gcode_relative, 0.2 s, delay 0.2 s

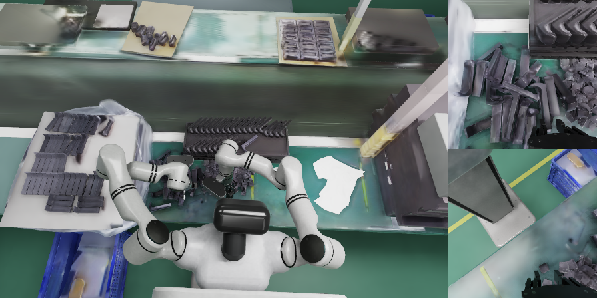R 258 37 83, -17 1 -99, 56 82 -9, 32. L 289 194 82, 26 1 -97, 5 -100 0, 26. Camera -108 30 1233, 46 2 -89, 6 -100 1

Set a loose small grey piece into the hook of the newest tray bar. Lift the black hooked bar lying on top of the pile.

T1 G91 G1 X0.9 Y-0.1 Z-9.5 A0.0 B-0.1 C0.6 S33.3
T2 G91 G1 X0.0 Y0.0 Z0.0 A0.0 B0.0 C0.0 S26.7
